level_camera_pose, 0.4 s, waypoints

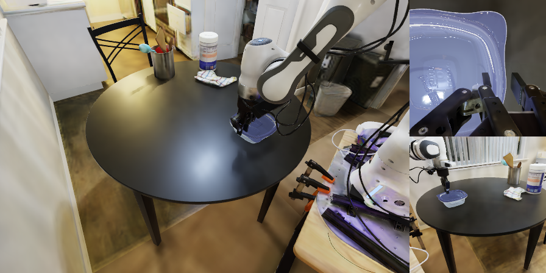R 162 567 631, 0 100 -1, -78 -1 -62, 31. Camera 631, 1 69 72, 100 -2 0
R540642408500600499422499438031

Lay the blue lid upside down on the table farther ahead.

R544634399514592537440537429030
